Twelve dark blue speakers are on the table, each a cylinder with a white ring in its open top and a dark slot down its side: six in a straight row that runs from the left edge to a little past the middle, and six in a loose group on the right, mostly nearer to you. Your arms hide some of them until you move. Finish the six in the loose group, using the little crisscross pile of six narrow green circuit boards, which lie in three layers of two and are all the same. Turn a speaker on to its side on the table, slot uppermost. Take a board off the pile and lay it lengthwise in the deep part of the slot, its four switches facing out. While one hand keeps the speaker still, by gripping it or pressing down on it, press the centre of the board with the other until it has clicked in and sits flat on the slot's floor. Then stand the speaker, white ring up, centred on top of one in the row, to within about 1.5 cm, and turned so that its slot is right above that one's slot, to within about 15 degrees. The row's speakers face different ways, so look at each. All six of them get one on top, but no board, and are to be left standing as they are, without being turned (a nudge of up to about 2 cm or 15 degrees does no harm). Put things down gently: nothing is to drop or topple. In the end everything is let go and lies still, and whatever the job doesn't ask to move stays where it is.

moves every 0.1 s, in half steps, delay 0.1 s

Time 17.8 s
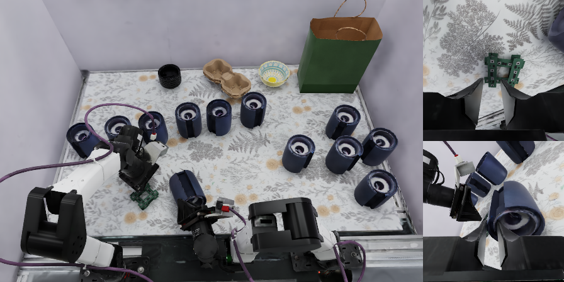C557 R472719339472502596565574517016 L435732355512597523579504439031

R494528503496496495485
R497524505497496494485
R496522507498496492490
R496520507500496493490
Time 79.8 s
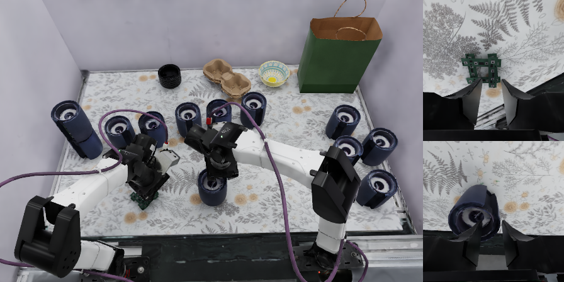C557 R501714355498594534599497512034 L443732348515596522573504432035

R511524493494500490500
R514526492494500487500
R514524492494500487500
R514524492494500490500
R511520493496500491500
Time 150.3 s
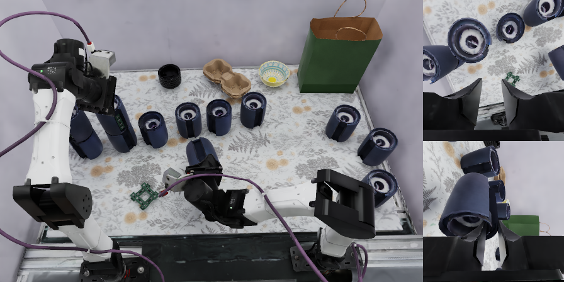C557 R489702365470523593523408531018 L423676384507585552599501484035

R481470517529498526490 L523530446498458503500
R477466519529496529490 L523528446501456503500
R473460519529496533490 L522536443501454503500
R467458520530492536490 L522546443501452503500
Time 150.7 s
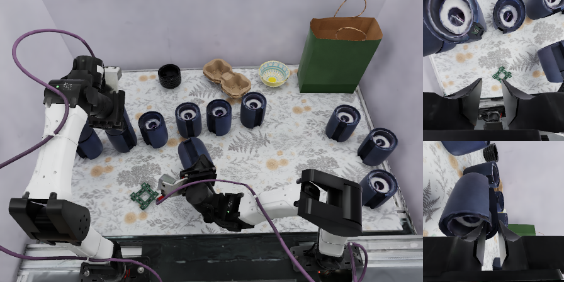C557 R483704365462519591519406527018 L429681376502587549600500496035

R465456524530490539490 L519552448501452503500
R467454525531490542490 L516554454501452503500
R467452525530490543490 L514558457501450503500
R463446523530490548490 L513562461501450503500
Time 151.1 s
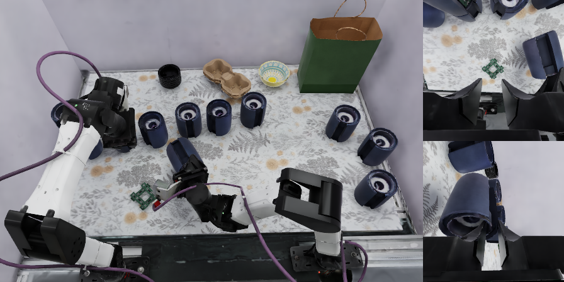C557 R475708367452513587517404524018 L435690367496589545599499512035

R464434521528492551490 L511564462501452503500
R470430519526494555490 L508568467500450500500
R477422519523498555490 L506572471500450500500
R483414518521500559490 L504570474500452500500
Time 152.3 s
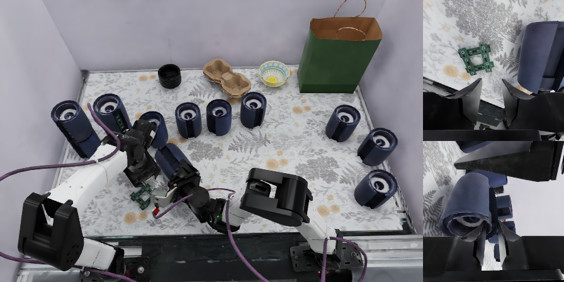C557 R467719369441507580519404522018 L444723355485595526579496562035

R510466511508510537490 L480556498490474497500
R510464511509510536490 L481544493491482499500
R512472512506510534490 L483538490492488502500
R513480510505510531490 L484532488494490503500
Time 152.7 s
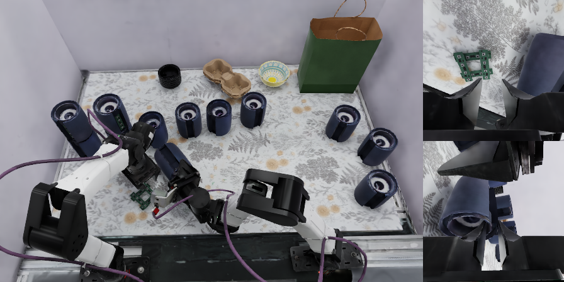C557 R467720370441504581522405521018 L443729357486597522572495569035

R513484510503510530490 L483532485492490505500
R513488510504510528490 L481532484492490505500
R516492509504508525490 L481526482491492507500
R516498509502508524490 L481522482491494507500
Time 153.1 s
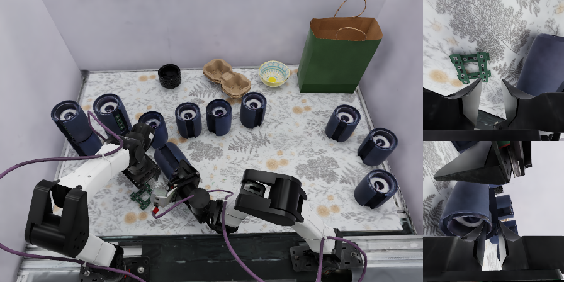C557 R467720370442503581524405521018 L444731358488597521571494570035

R517502507501508522490 L481520482493494508500
R515504506501508522490 L481518482493494508500
R515502506502508520490 L479518481493494508500
R515502506500508519490 L481514482493494508500
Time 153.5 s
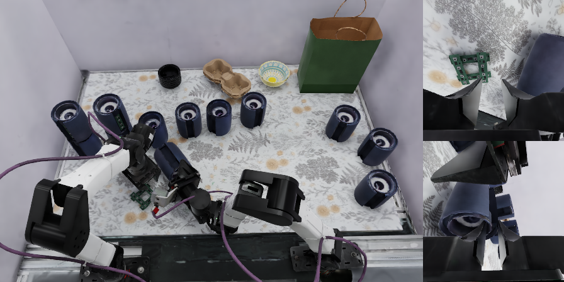C557 R467720370442501582527406520018 L443732357487597520570494571035

R515502506502508517490 L484510488496496507500
R515500506500506516490 L488504493499498506500
R515502506500506516490 L491502495
R515500506501506514490 L493500496
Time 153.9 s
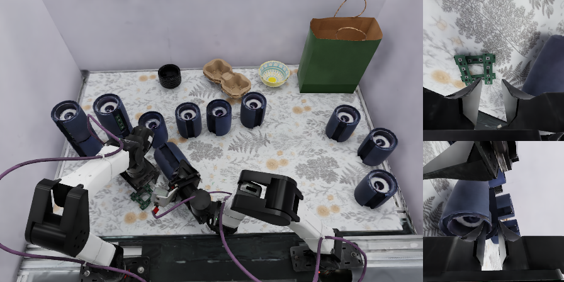C557 R467721370443500582529406520018 L442734356486597519569496572035

R513498505500506512490 L497500498
R511496504502504508490
R510496503
R508496502
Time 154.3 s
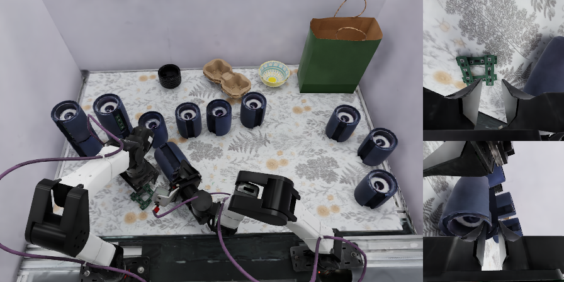C557 R467721370443497582533408520018 L441734356484597519569497573035

R508494502
R506494501
R506494501
R506494501
R506494501
R506494501
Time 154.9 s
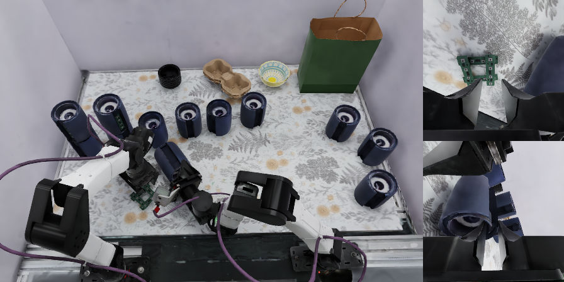C557 R467721370444497582534408520018 L441734355484597518569498573035

R506494501
R504494500
R504494500
R504494500
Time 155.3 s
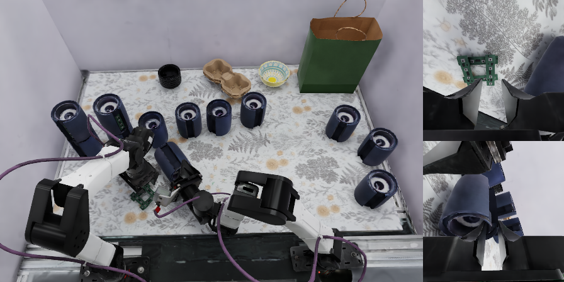C557 R468721370443497582534408520018 L441734355484597518569498573035

R504494500
R503494502
R502494501
R502494501
R502494501
R502494501
R502494501
R502494501 L497504501496500500500
R502494501 L495508504492502502500
R500494500 L494516503489502503500
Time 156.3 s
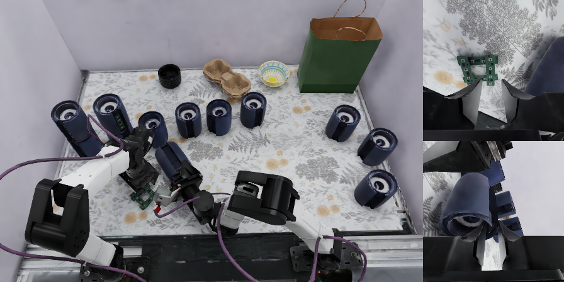C557 R468722371444497583534408519018 L441734355484597518569498573035

R498494499 L494520506489502503500
R498496499 L498516511495504501500
R498496499 L501512514
R498496499 L503512515
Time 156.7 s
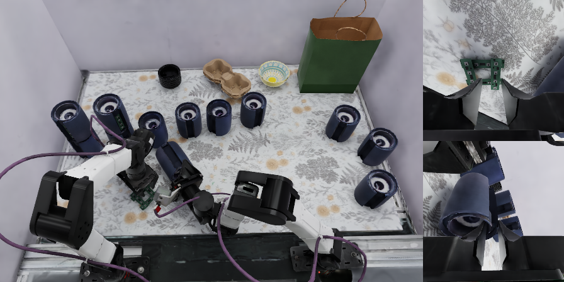C557 R468722371444497583534408519018 L440738354482598511568504573035

R498496499 L503514518
R498496499 L503512515
R498496499 L502510513
R498496499 L500508507
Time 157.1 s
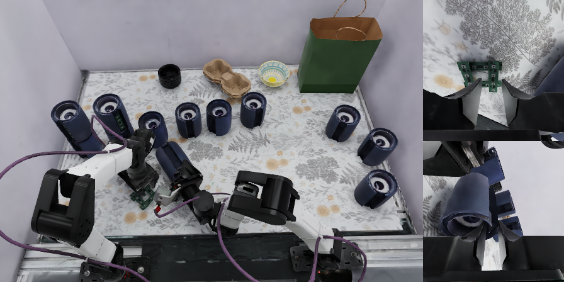C557 R468722371444497583534408519018 L440739355482598512569503573035

R498496499 L500508507
R498496499 L500508507
R498496499 L500506507
R498496499 L500506504500502500465
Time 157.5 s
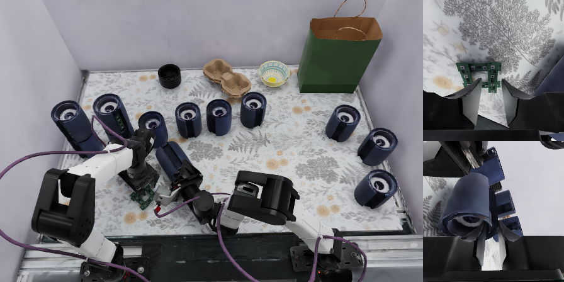C557 R468722371444497583534408519018 L440739355482598513569503572035

R498496499 L500502504500500500465
R498496499 L501500503500500500479
R498496499 L502500501500500500485
R498496499 L502500501500500500485
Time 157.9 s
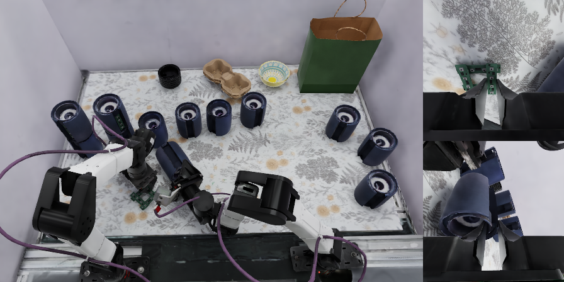C557 R468721371444497583534408519018 L440739356482598513569503572016

R498496499 L502500501500500500485
R498496499
R498496499
R498496499 L501490503
R498496499 L502480501
L502468501
L501456503
R498496499 L500436504509502505490
L500420504516504509490
L502392508523508516490
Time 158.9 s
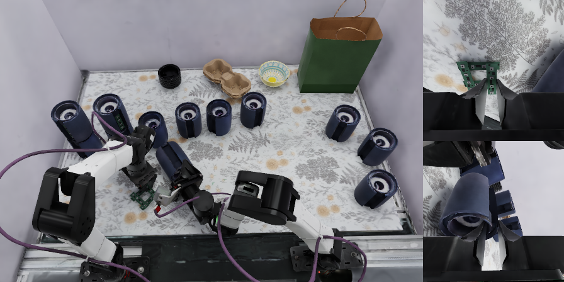C557 R468721371444497583534408519018 L440736356482598512569504572016

L506370517530510520490
L524360535529514522490
L532364544524516523490
L539394548511516520490
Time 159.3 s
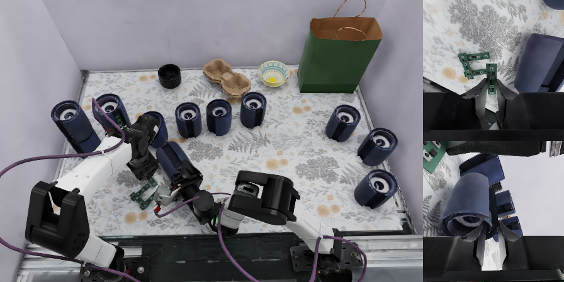C557 R468721371444497583534408519018 L445717362477593529576498565016

L541428549500514516490
L530462539492510514490
L530484539486510508490
L532488540486512501490
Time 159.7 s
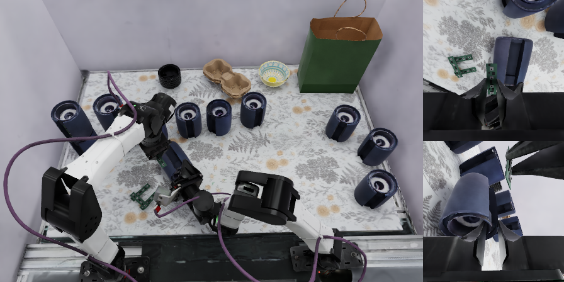C557 R468721371444497583534408519018 L452709371475592531580501561016

L534490541486512496490
L529492526490510494490
L521502512489508491490
L514506504491506488490
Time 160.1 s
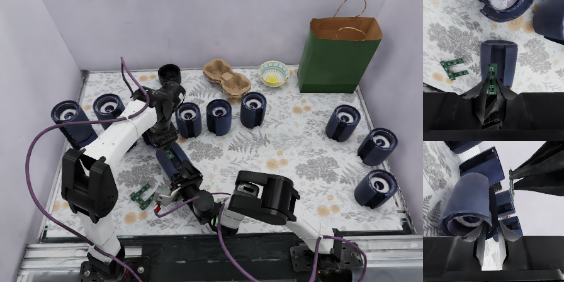C557 R468721371444497583534408519018 L457710379477594526582504556016

L512508507492504486490
L510508511494502487490
L512506514495502488490
L512498514500502488490
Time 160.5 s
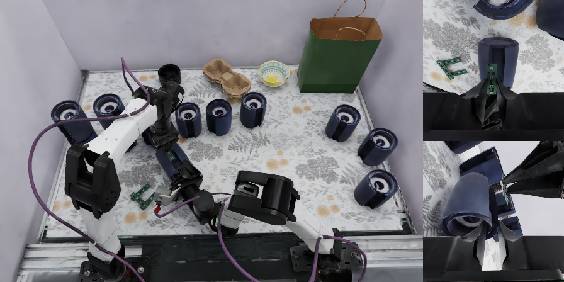C557 R468721371444497583534408519018 L458714378481596520583505555016

L512496514502500489490
L511496513503500488490
L509500512502500489490
L508502510502500489490
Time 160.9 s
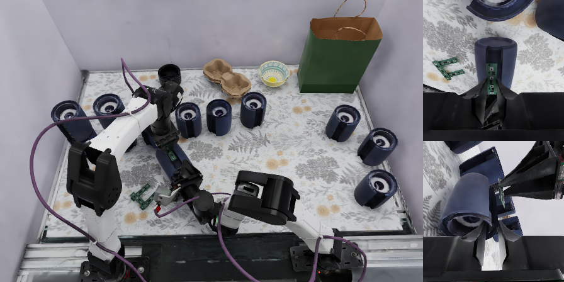C557 R468721371444497583534408519018 L458715379484597519583503555016

L506500506502500492490
L505498503
L504498500
hold
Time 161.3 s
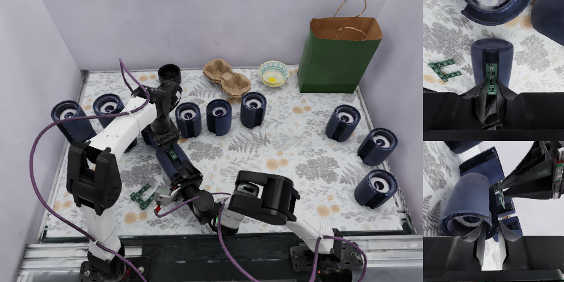C557 R468721371444497583534408519018 L459716381487597520583500555016

hold
hold
L499496497
L500494500
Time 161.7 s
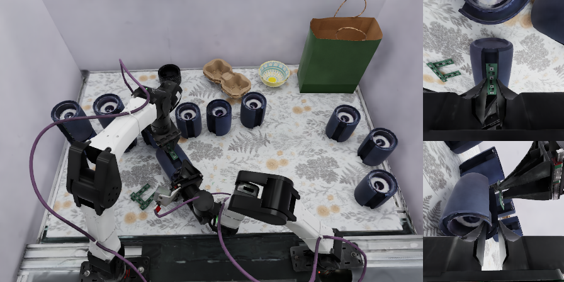C557 R468721371444497583534408519018 L459716381487597519583500555016

L500494500
L500492500
L500492500
L500492500
L500492500
L497498501500500496490
L496502502499500490490
L494506503497500485490
L495508504498502483490
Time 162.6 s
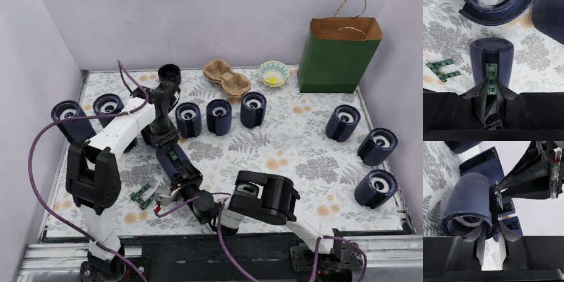C557 R468721371444497583534408519018 L459717381489598518583499556016

L501502503501502487490
L506496501502504492490
L511492502503504495490
L508492502
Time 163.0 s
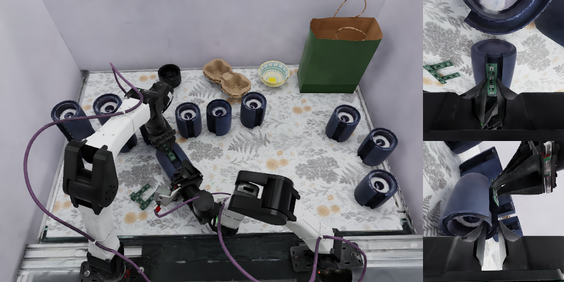C557 R468721371444497583534408519018 L458719381494598516583495556016

L506494501
L506494501
L504494500
L504494500
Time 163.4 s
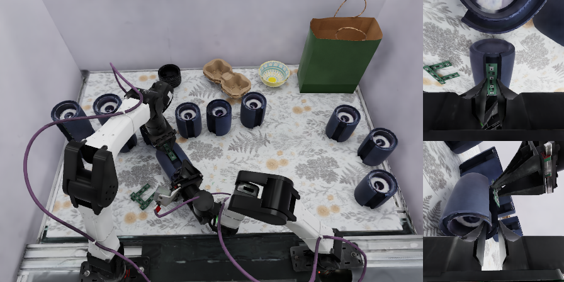C557 R468721371444497583534408519018 L458719381495598517583494555016

L503500499
L501508498497500501490
L501514498
L499520497494500503490
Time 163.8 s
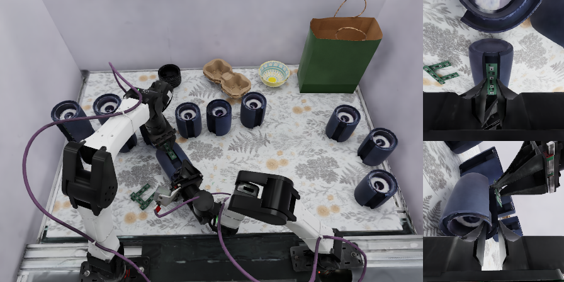C557 R468721371444497583534408519018 L458718381496598518583493555016

L499524497492500502490
L499528497491500504490
L499528497491500504490
L500528496491500504490
L499528497491500504490
L499528497491500504490
L499528497491500504490
L498528496491500504490
L498526496492500502490
L498518499495500501490
L499508497
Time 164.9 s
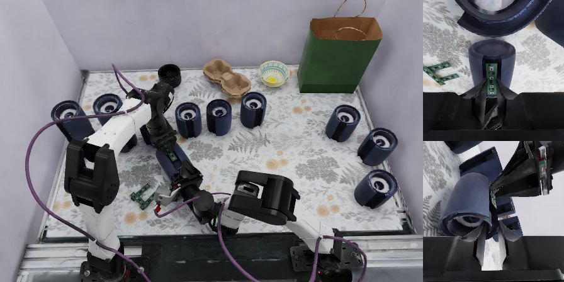C557 R468721371444497583534408519018 L458721381495599515583496555016

hold
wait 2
L498500499500500500514
L500500500500500500506
L501500498500500500505
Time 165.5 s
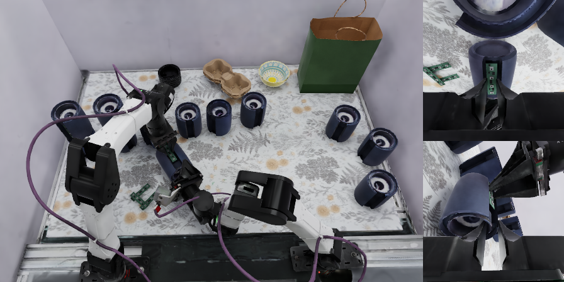C557 R468721371444497583533408519018 L458721381495599514583496555018

hold
hold
hold
hold
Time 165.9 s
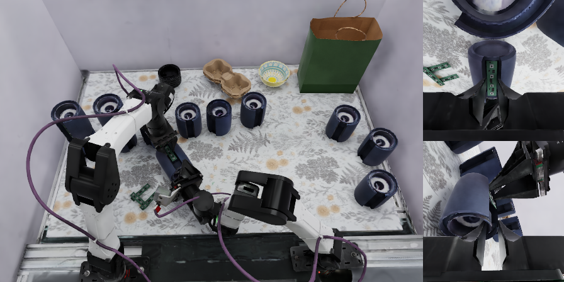C557 R468721371444497583533408519018 L458721381495599514583496555020

hold
L498488499503498499500
L498478499505498499500
L498468499508500498500
L500460500511500497500
L500460500511500497500
L499460502511498497500
L497462501511498497500
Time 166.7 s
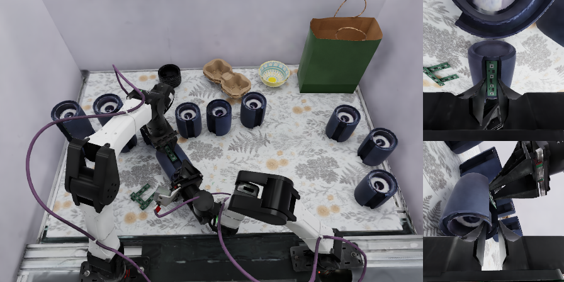C557 R468721371444497583533408519018 L458721381495599515583495555020

L497462501509498496500
L497462501509500496500
L500462500508500498500
L502468501508500498500
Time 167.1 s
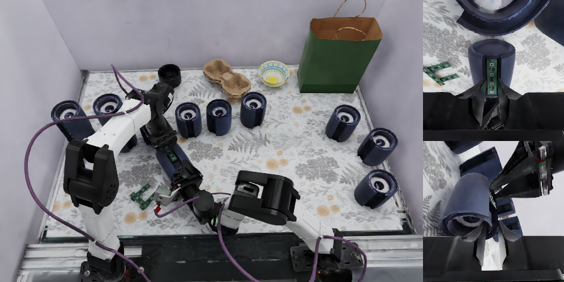C557 R468721371444497583533408519018 L458719381496598517583493555021

L501482503
L501496505502498501479
L500502507500498500479
L501502505500500500488
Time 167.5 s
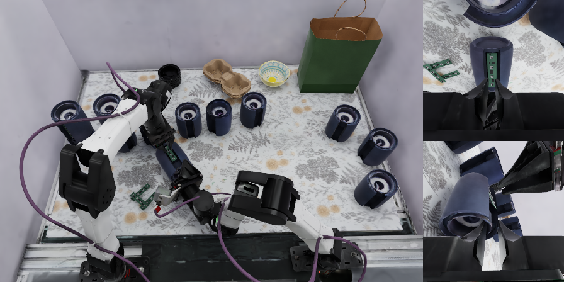C557 R468721371444497583533408519018 L458716380497598519583492555006

L500502507
L501504505
L501504505
L501516503496500502500
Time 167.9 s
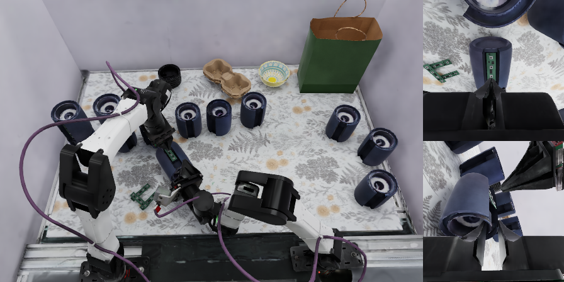C557 R468721371444497583533408519018 L458715381497598520583491555000

L502526501494500503500
L500538500489500503500
L498546499488498505500
L498546499488498505500
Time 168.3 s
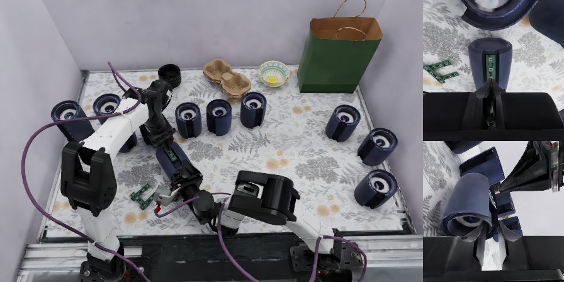C557 R468721371444497583533408519018 L458717381497598518583493555000

L499544497491500504500
L498540499492500502500
L498540499494500503500
L498538499494500503500
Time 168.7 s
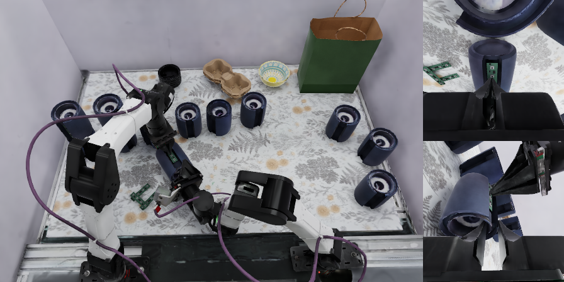C557 R468721371444497583533408519018 L458721381495599514583496555000

L499536497494500503500
L498534499494500503500
L498534499
L497530498
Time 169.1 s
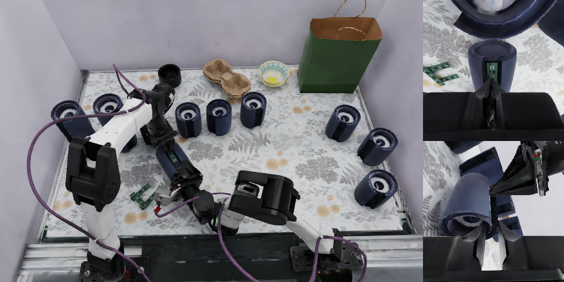C557 R468721371444497583533408519018 L458722381495599513583497555000

L497526498
L497516498499500502500
L499506497500500500500
L498486499505500499500
L500464500511500497500
L500448500515500495518
L500432500520500493518
L498428499520498493516
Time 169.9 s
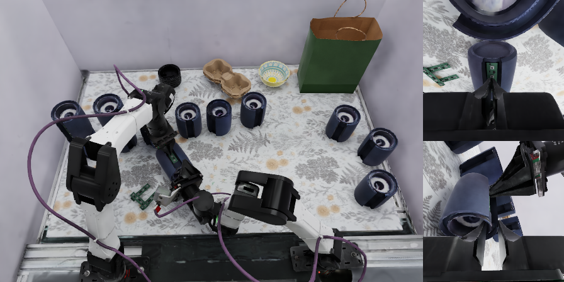C557 R468721371444497583533408519018 L458721381495599514583496555017

L498428499520500493500
L498444496515500495500
L498458496511500497500
L499466495508500498500
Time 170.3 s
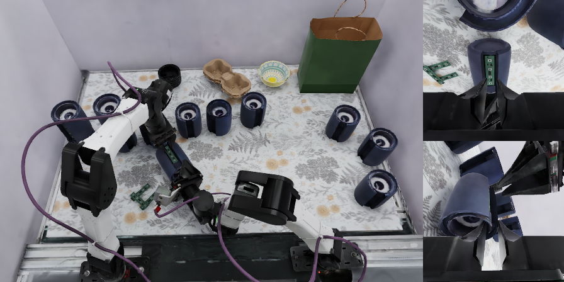C557 R468721371444497583533408519018 L458717382497598519583492555018

L499466495508500498500
L498466496508500498500
L498466496508500498500
L498468496508500498500
L498476496505500499500
L498488496
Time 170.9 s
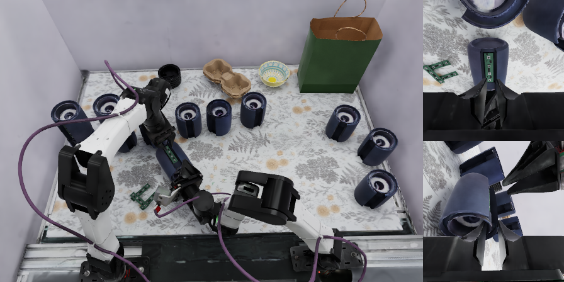C557 R468721371444497583533408519018 L458713382498597523583489554018

L498502496
L499508497
L501506498
L500506500
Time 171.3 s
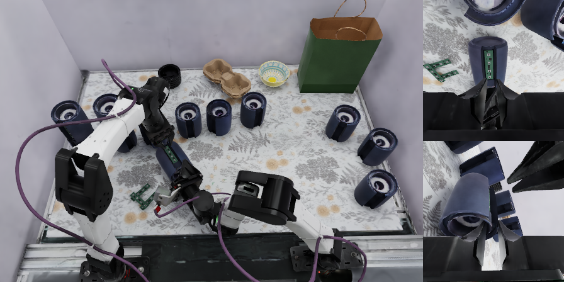C557 R468721371444497583533408519018 L458711381498597524583488554018

L500506500
L501506503
L501506503
L501506503
L501506503
L501506503
L502498501500506500516
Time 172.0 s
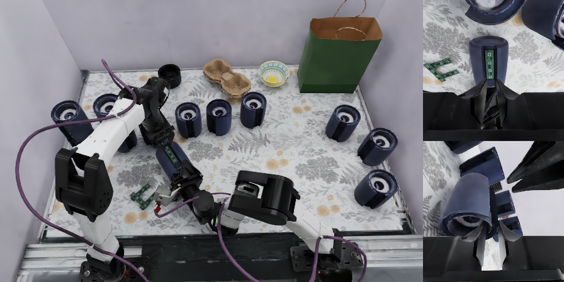C557 R468721371444497583533408519018 L458712381498597524583488554018

L502490501502512501516
L500470500506528501512
L497454501509542501500
R500482500 L490442501512552500500
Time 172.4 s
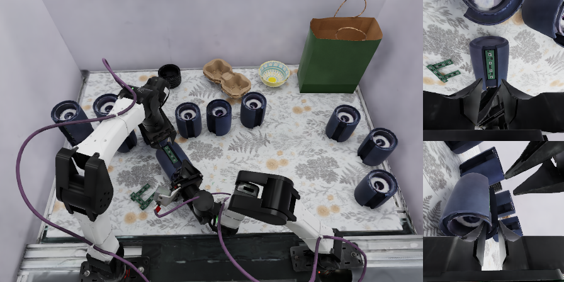C557 R468721371444497583533408519018 L458711381498597524586489550034

R500466500 L488436497513558498500
R500446500 L478430494514560496500
R500428500 L472424493515562495500
R502418497498496496490 L469416493517564494500
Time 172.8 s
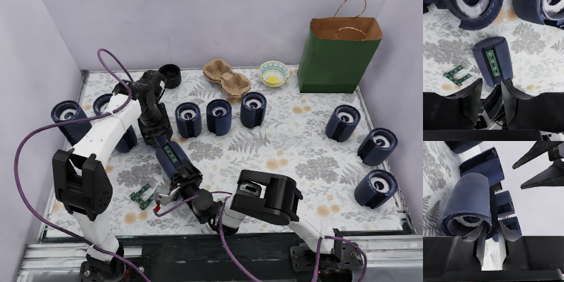C557 R468719371444498583532407520018 L455706382502596526596490527034

R504418493495492488490 L470412492520564493500
R509436484491484476490 L476416490518562492500
R512458479486478469490 L482422487518560492500
R511484477480472463490 L491434488514550492500
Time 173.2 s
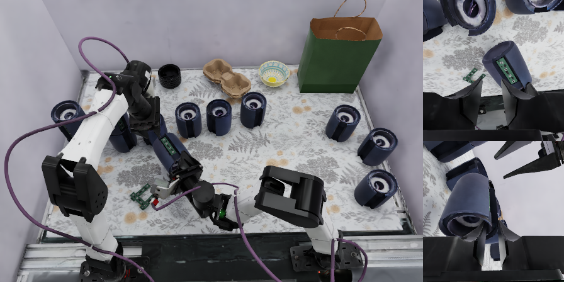C557 R469705369442499581531407522018 L449698382510595530599489501034

R512504475476472458490 L496446486514540492500
R512516475474472457490 L501456487510528492500
R512520475473472456490 L504464489510518492500
R514518476473474456490 L505466491510512492500
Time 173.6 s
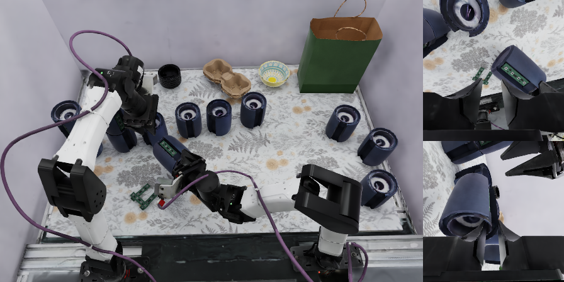C557 R471700366432515572514407534018 L448694382515594529598489484034

R515508479473474459490 L506468494510508492500
R510494483475476460490 L506468494510506492500
R504474486476476465490 L508468495508504491500
R498458487478476466490 L506470497508504491500
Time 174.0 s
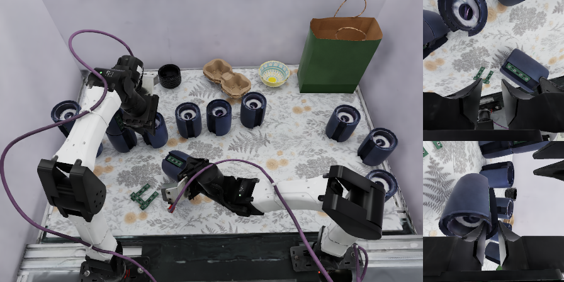C557 R475705361430541559489413548018 L448693381517594529598488481034

R501454487480474467490 L504476498507502492500
R505460487481474461490 L503488499
R514472485481472457490
R519484483480470451490 L501506503
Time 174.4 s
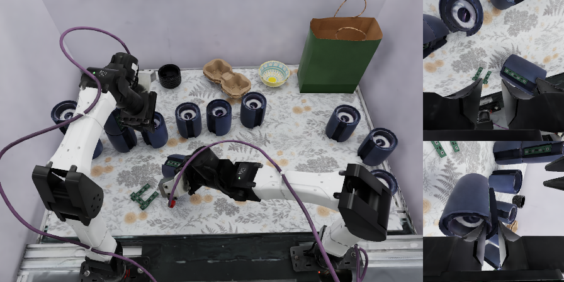C557 R474700360430556545472421555018 L448689381521592533597485480034

R519496483479470446490 L501508503
R520514482477468440490 L500508504
R521532480478468436490 L500508504
R530550476476468430490 L500508504
